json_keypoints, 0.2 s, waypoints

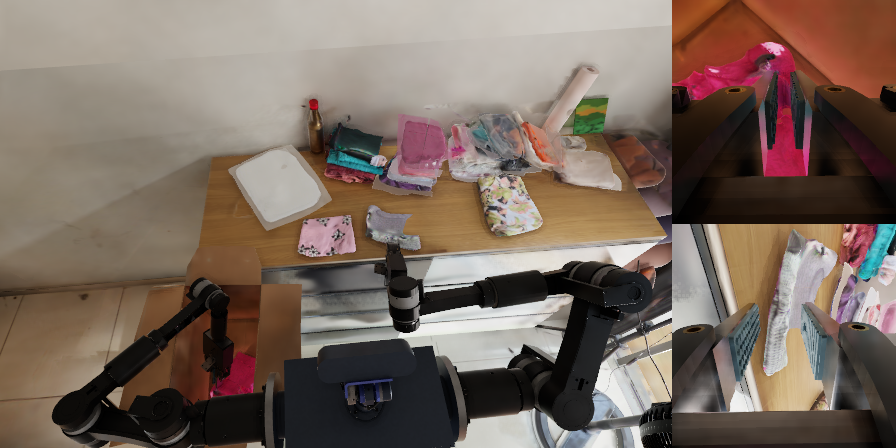R 417 -142 372, 79 -10 -60, 59 -8 80, 31. L 157 437 80, -41 24 -88, 67 73 -11, 9. Camera -86 49 1345, 54 -3 -84, -9 -100 -2
{"right": {"points": [321.5, -129.9, 443.8, 401.6, -140.2, 351.4, 432.1, -144.3, 392.6]}, "left": {"points": [206.3, 408.3, 185.3, 166.7, 447.7, 78.1, 147.4, 426.8, 81.4]}}

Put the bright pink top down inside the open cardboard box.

{"right": {"points": [321.6, -129.9, 443.8, 401.0, -140.1, 350.5, 432.8, -144.4, 393.5]}, "left": {"points": [205.6, 409.1, 183.3, 162.9, 445.1, 76.7, 149.4, 430.5, 79.1]}}
